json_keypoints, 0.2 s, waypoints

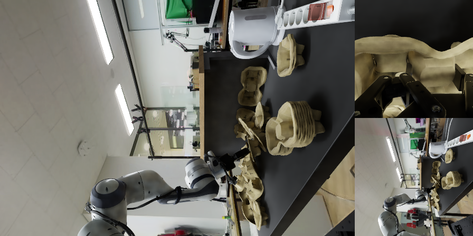R 595 189 56, 35 -36 -87, 52 84 -14, 57. Camera -30 -588 298, 73 68 11, 7 9 -99
{"arm": {"points": [553.3, 231.8, 159.8, 575.1, 156.7, 61.0, 615.2, 221.7, 50.5]}}

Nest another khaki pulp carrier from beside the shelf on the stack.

{"arm": {"points": [546.5, 226.4, 218.7, 578.7, 165.9, 118.4, 598.9, 197.1, 113.1]}}
